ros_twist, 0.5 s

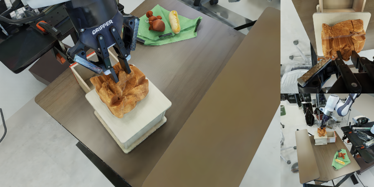R 645 -133 206, 36 -4 -93, 11 99 1, 27. Camera 820 -266 535, -30 34 -89, 74 67 1

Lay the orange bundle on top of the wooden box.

twist: {linear: {x: -0.001, y: 0.001, z: -0.002}, angular: {x: -0.01, y: -0.01, z: 0.00}}
gripper: {position: 0.044}
